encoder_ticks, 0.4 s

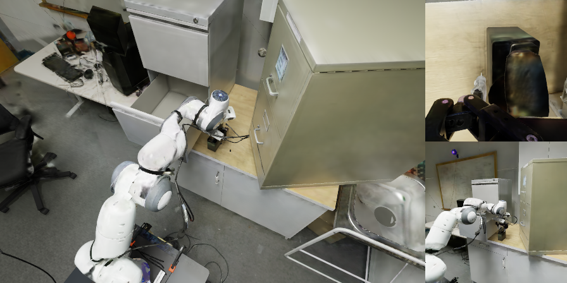R joints 3 37 -7 -71 12 114 -6, 763 7 114, 12 13 -98, 0 99 13, 82. Camera 108 -355 1104, 50 28 -82, 50 -87 0
2080,2471,1971,1240,2190,3347,1975,82

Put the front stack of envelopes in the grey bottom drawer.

2080,2470,1971,1239,2188,3347,1975,42
